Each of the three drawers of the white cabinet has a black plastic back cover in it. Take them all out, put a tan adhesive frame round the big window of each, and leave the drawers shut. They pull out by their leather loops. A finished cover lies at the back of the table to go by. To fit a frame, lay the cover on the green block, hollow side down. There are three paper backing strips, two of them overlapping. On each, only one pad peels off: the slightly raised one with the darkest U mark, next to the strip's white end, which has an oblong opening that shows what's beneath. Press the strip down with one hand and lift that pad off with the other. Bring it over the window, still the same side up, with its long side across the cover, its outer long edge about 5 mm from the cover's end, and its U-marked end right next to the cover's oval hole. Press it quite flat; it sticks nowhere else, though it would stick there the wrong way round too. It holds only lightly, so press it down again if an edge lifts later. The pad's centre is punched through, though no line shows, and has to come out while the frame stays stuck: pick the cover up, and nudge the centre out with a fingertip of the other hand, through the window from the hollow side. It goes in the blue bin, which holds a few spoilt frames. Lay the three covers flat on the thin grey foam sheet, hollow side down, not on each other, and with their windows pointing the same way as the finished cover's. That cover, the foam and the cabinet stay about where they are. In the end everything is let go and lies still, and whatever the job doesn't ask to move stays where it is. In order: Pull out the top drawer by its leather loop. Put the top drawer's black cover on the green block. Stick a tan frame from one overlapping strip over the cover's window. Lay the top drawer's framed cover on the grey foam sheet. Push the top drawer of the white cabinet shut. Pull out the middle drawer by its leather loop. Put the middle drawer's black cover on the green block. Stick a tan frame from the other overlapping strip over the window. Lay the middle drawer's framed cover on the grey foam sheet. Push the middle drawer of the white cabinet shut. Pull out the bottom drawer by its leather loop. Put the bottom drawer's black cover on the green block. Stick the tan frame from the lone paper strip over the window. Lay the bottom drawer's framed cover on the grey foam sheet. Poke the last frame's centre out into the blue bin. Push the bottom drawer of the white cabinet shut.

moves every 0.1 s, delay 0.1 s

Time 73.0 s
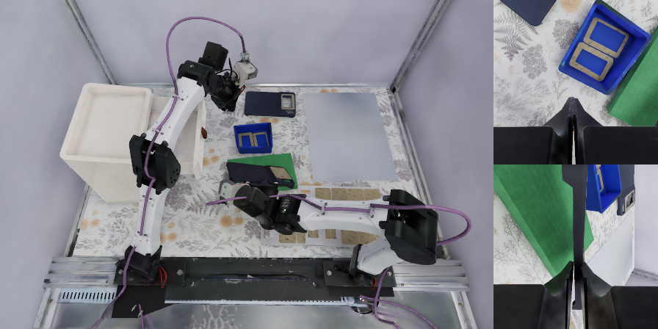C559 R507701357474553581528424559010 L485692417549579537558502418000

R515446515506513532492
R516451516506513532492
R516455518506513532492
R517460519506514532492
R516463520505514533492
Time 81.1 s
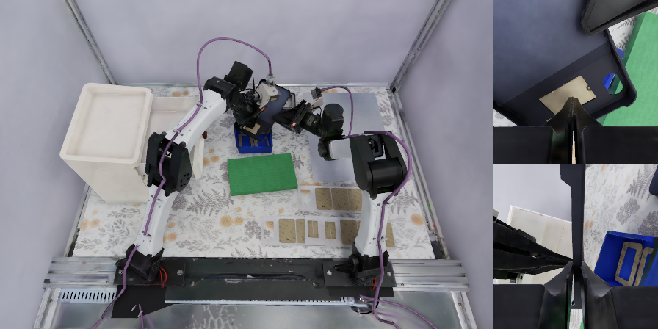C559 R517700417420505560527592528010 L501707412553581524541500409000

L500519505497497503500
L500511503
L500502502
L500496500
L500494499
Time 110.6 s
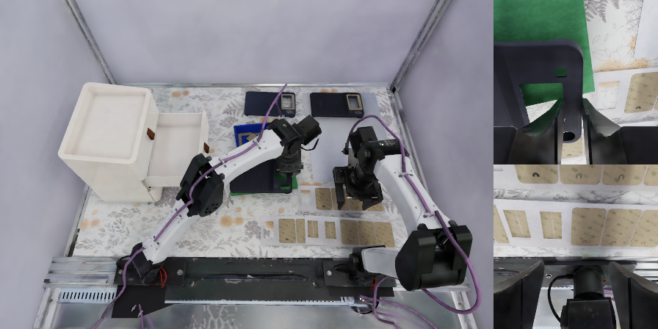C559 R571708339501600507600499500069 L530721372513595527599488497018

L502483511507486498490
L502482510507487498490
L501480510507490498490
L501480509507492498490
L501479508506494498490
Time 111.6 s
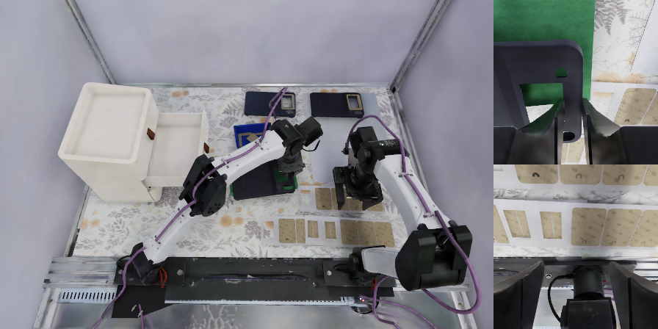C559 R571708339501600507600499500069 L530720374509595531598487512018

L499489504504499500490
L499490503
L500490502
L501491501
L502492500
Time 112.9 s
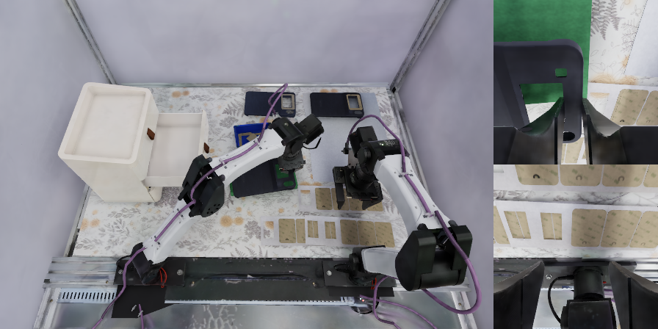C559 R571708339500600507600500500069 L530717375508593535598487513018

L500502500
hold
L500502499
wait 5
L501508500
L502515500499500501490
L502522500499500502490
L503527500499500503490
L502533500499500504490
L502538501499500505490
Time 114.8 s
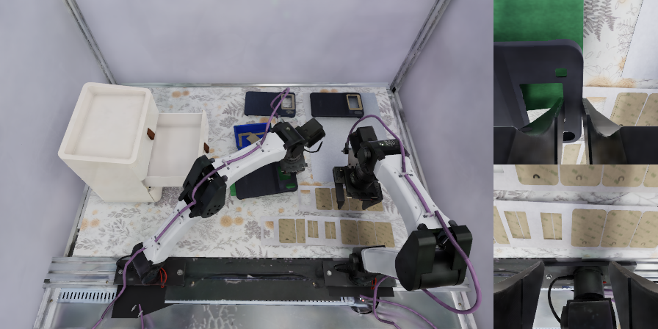C559 R571708339500600507600500500069 L532721375510593536598485511018

L496529502498499506490
L496525501498499505524
L496519501498499504524
L496512500498499503523
L497502500
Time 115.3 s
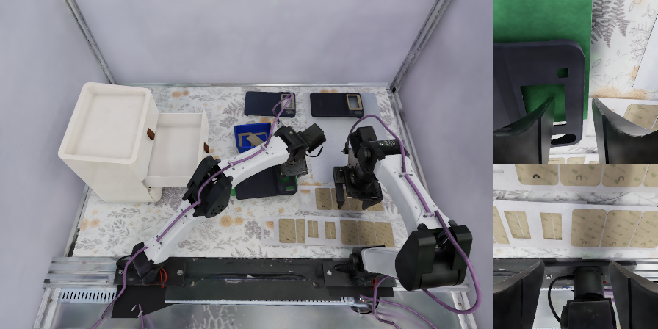C559 R571708339500600507600500500069 L532727375506594535599489511040

L497503499
L497503499
L497502499
L497492495
L496482491
L496469487
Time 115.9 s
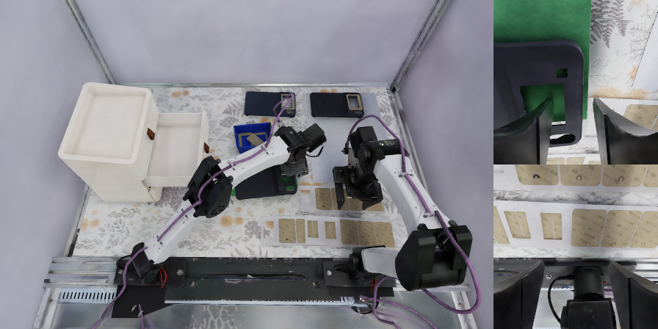C559 R571708339500600507600500500069 L532727374505594534599491512041

L497456485
L501459489502500497500
L502467491502500497500
L502476494502500496500
L502476498502499495500
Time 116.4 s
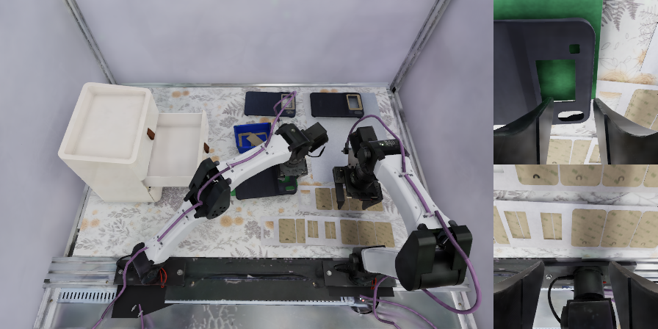C559 R571708339500600507600500500069 L529722371501595532599495512041

L504476501503499494500
L504476501503499494500
L504476500503500495500
L504477501503500495500
L503483501502500496500
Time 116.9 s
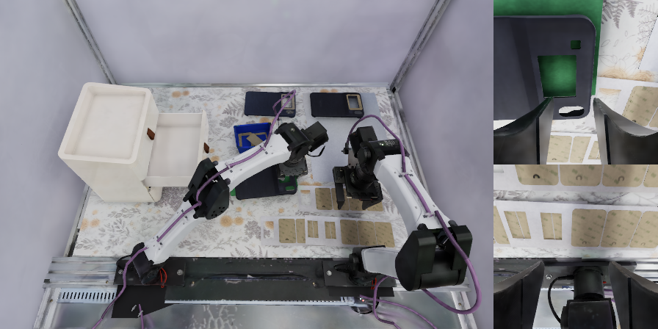C559 R571708339500600507600500500069 L529720371502594533599494512041

L503491500
L502499500
L502503500
L502503500
L502503500
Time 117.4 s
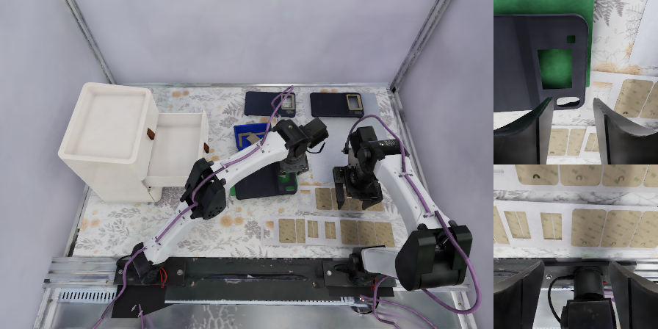C559 R571708339500600507600500500069 L530715371505594535599490512041

L501505499
L499507499
L499508498
L499508498
L499508498
L499508498
L498507494501502501500
L496506490503505500500
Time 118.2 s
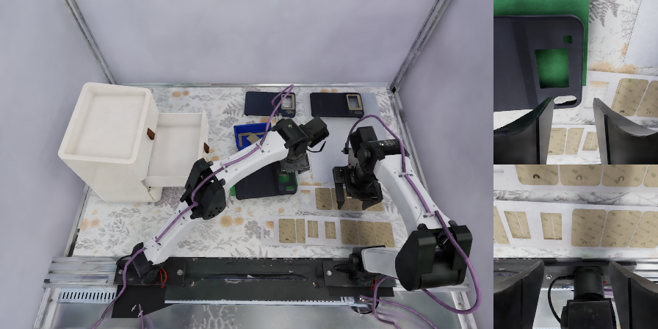C559 R571708339500600507600500500069 L530715371505594535599490512041

L494502482508509499491
L498483480515514493491
L504466480522518487485
L507462481525520485491
L508467483527521485486
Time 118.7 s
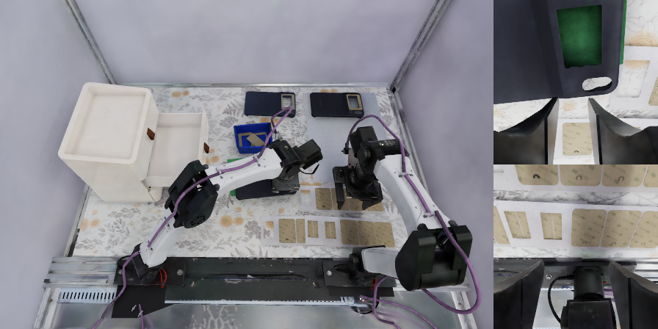C559 R571708339500600507600500500069 L523720357508592539600493497025

L507474484527521486492
L505478484526521487488
L505477483526521487493
R491502499 L506477483526520487492
R482505497499500500500 L506478482526520487500
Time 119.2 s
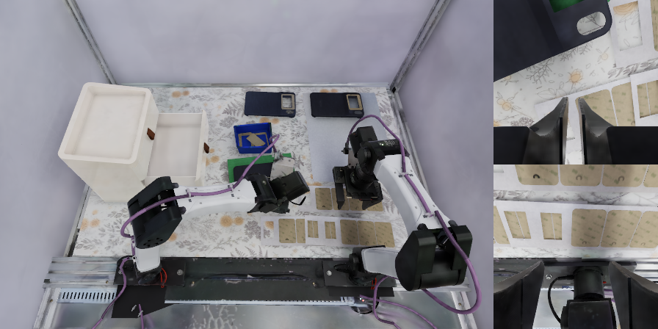C559 R571708339500600507600500499069 L520719345526581552595489471010

R469509494 L507483483525518487500
R461512493498501500500 L507486485523517488500
R461512494498503500500 L507486490521514488500
R460512496498505500500 L508488492519512488495
R459512496499507500500 L507489491518512488495
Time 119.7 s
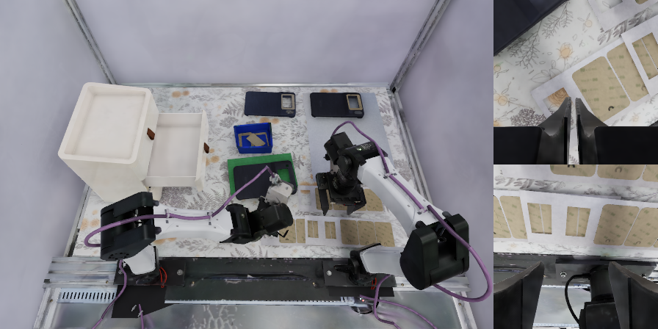C559 R559712336500600503600500505069 L517722334544568559584491447003

R456513496499506500500 L507491489518512488500
R466509498500506501500 L507488493515509489500
R466509498500506501500 L508488493515509488500
R463508498501506501500 L508488492515509487500
R455510497500505501500 L505492487516510488500
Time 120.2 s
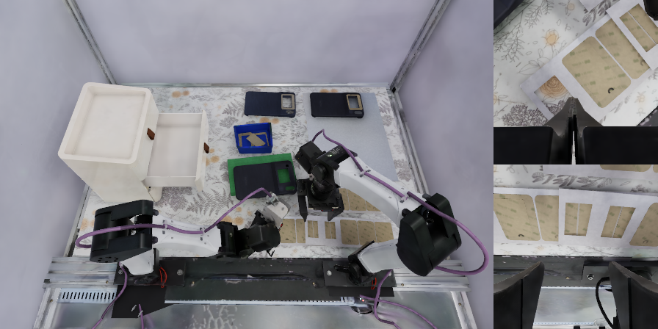C559 R546717332502600500600498503069 L516726328555558560575496434000

R462507499501504502500 L506489490513508489500
R464506503502505503500 L508486493512507488500
R467504505503506504500 L508486496511506488500
R466504504502504503500 L505491495511506490500
R468505503502503503500 L504493494510505492500
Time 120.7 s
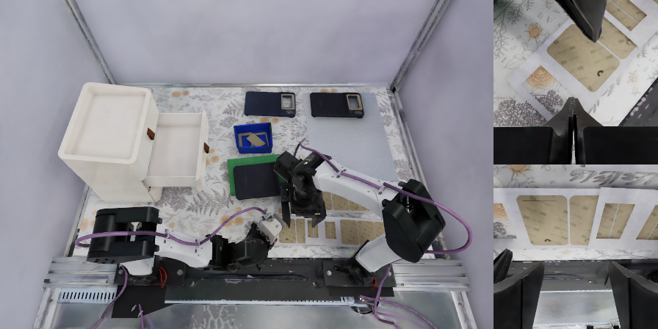C559 R534722329504600497600496502069 L515729322566547558566500425000

R476506504502503503500 L506492497508503493500
R483506506503503504500 L505491502506501494500
R488506506502502503500 L504490505504499495500
R491507504502502502500 L503492505503499496500
R494509502 L501494505503499497500
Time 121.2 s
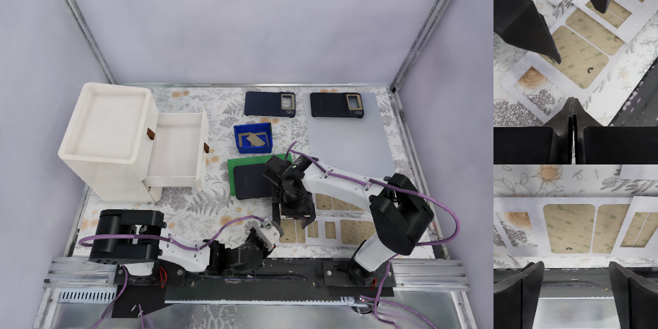C559 R528725330502600498600498500069 L516728320570542558563501423000

R496510500 L502494505503499497500
R497510500 L501495504502499497500
R497508500 L501497502
R497505500
R497503500
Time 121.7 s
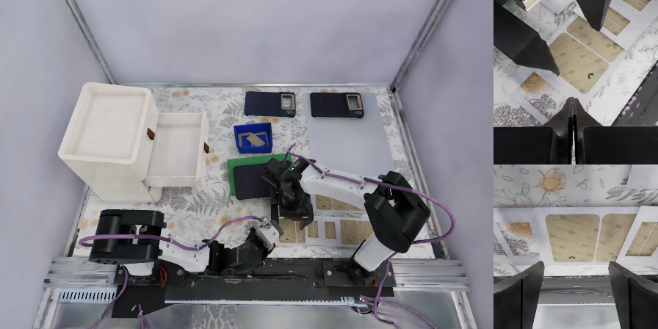C559 R528728330501600498600498499069 L517726321571539559564501423000

R498501499
R498501499 L499502500
R499501499 L499502500
hold
hold
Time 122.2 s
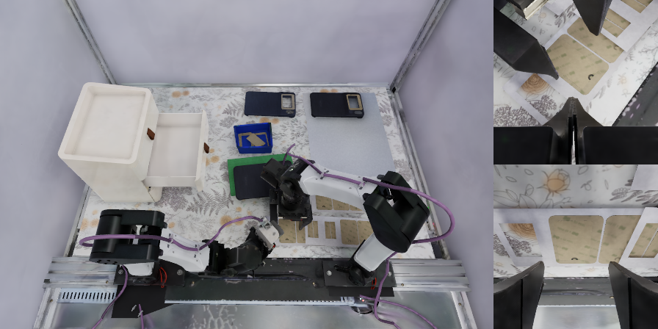C559 R527729330501600499600499499069 L517726321571539559564501423000

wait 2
R500505501500501500500 L501507501
R501511502500502500500 L503513503
R500515502 L503516502
R500516503 L503515502
R498514504 L504509502
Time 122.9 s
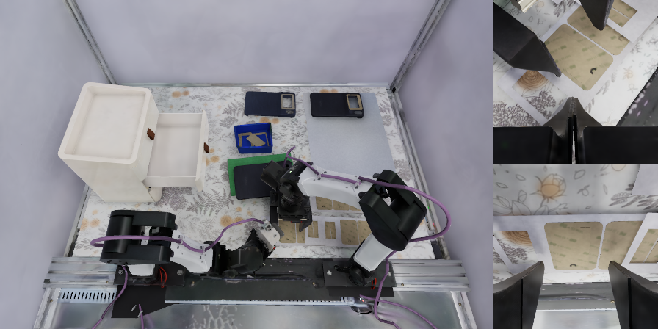C559 R528733330502600498600497498069 L516732321570540559564503423000

R498514504 L504509501
R498509504 L502509501
R498505504 L500509500
R498504504 L498509500499502502500
R498504504 L497509500499502503500
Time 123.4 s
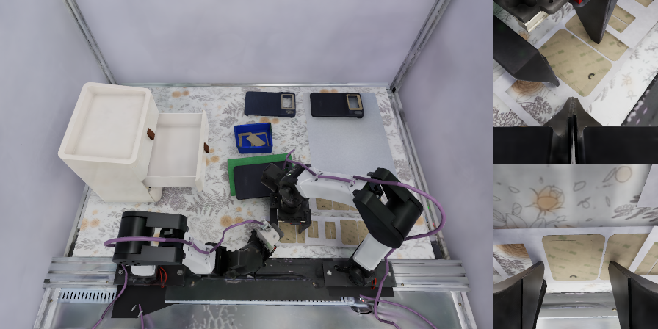C559 R528735330502600498600498498069 L518732321571536560565500424000

R498504504 L497508499499502503500
R498504504 L497508499499502504500
R498504503 L497508500499501504500
R498503503 L497508500499501504500
R498503503501501501477 L497508500499501504500
R498503503501501501477 L497508500499501504500
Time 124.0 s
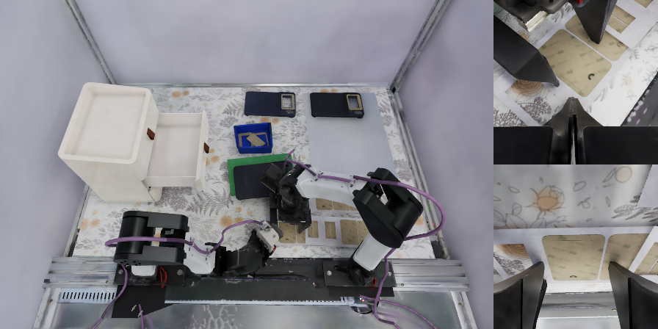C559 R527735330502600498600498498066 L518732321572536560564500423000

R499503503501500500482 L497508500499501504500
R500501503501500500495 L496508500499501504500
R500501503501501500495 L496508500499501504500
R500501503501500500495 L496507500499500504500
R500497502501500500505 L496508500499500504500
R500493503 L496508500499500504500
R500489502 L496508500499500504500
R500485502 L496508500499500504500
R500477502 L496508500499500504500
R500469503 L496508500499500504500
R499457503 L501500501499500504500
R499448503 L506493502499500504500
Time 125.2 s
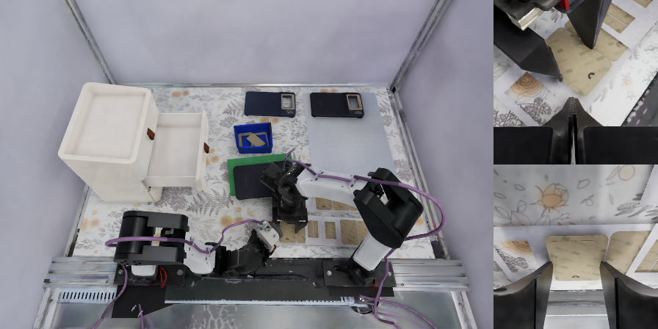C559 R527733330502600497600498498051 L518732321572536560564499423000

R500456502 L504487502499500504500
R504468499 L503484501
R508481495 L501481500
R508486496 L502478499
R505486498 L504476499
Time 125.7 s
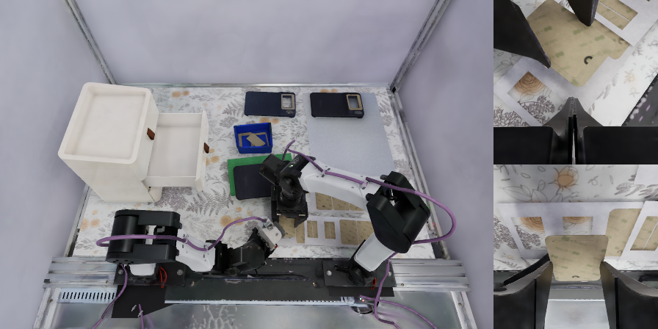C559 R525725331500600499600500498051 L517732322570541558563503423000

R504486499 L506473499501500495500
R503487500 L508470499501500494500
R502489501 L510469499501500493500
R502494501 L510471499501499492500
R502498500 L511473499501499492500
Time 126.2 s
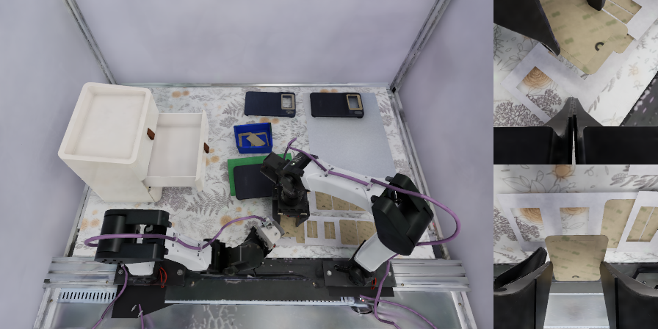C559 R526721331500600499600500498051 L515730321568544558563505422000

R502501501 L512475499501499492500
R501501502 L513475499501499492500
R500501502 L513474499501499491500
R499501501 L514473499501499491500
R499501501 L513475500501499491500
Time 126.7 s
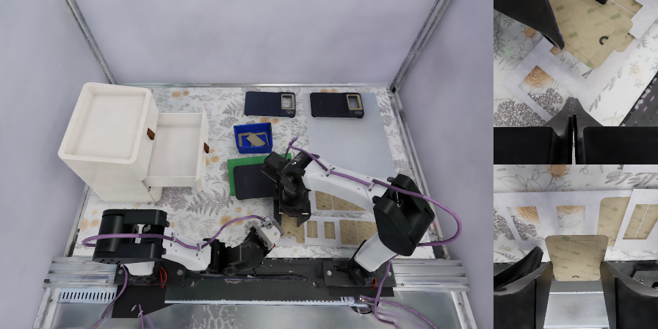C559 R527721331501600499600499497051 L515730321568544558563505422000

R499501501 L510480500501499493500
R499501500 L504491502501499497500
R499501501 L501498501
L500499501
hold
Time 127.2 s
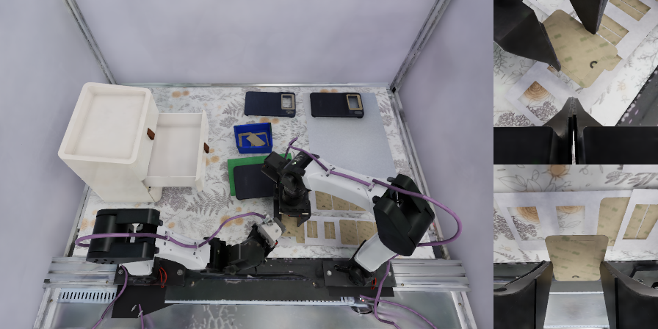C559 R527721331501600499600499497051 L518724322570539559564501423000

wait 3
L495494499
L488488497
L477479496
L465477495
L460489496500500506500
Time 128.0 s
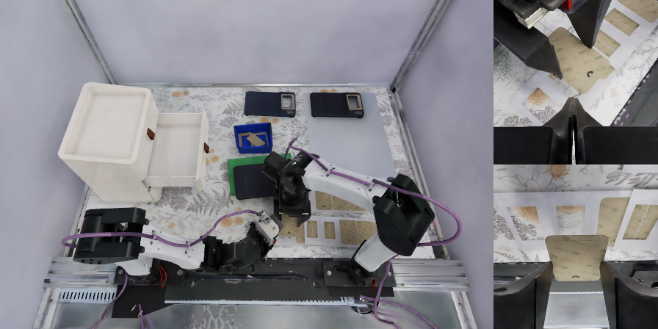C559 R527721331501600499600499497051 L517715321573534559564497423000

R499497505 L455500505499500511500
R499493510 L455508514498500515500
R499489514 L453511519497500517500
R501483521 L459513528496502517500
R504479524 L468518531495504518500
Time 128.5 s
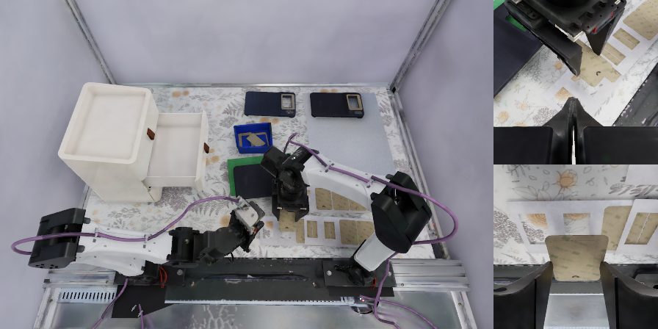C559 R525719335499600500600501497051 L506702326573531561566495425000

R505476527498499498500 L476521534494506519500
R506480531498497498500 L484518532493508517500
R507484532498494497500 L491510529492510514500
R507488535498493497500 L494509529492511512500
R507492524498494497500 L497512516492511511500
